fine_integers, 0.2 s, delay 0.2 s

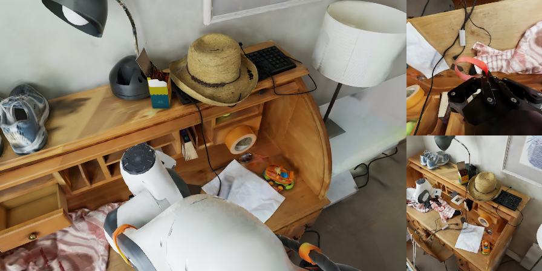R 559 104 235, 26 -1 -96, 5 100 0, 8. Camera 117 89 993, 64 -21 -74, -32 -95 -1
55880,10389,23452,710,28744,-115,843

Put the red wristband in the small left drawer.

58713,23256,25429,-250,28376,183,0
